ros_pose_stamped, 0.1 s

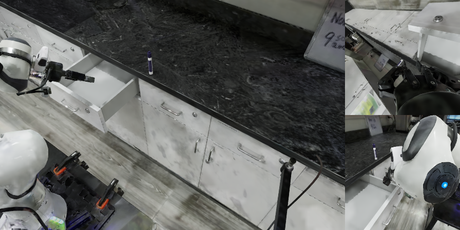R 469 229 52, 64 -60 -48, 26 76 -59, 40. Camera 0 -492 790, 53 35 -77, 56 -83 0
pose: {position: {x: 0.4692, y: 0.2291, z: 0.0516}, orientation: {x: 0.002, y: 0.861, z: -0.345, w: 0.374}}
gripper: {position: 0.0400}

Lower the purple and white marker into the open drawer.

pose: {position: {x: 0.5203, y: 0.2150, z: 0.0706}, orientation: {x: 0.082, y: 0.843, z: -0.326, w: 0.421}}
gripper: {position: 0.0451}
